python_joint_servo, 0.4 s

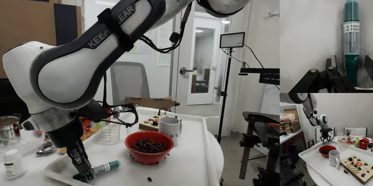R joints 16 73 9 -61 -22 114 -20, 632 214 23, -21 -28 -94, -80 60 0, 41. Camera 357 495 315, 39 -90 -18, -91 -40 2
arm.servo_j([0.283, 1.269, 0.154, -1.065, -0.389, 1.992, -0.352])
arm.gripper.move(0.041)

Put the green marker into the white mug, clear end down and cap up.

arm.servo_j([0.283, 1.269, 0.153, -1.065, -0.389, 1.994, -0.352])
arm.gripper.move(0.002)
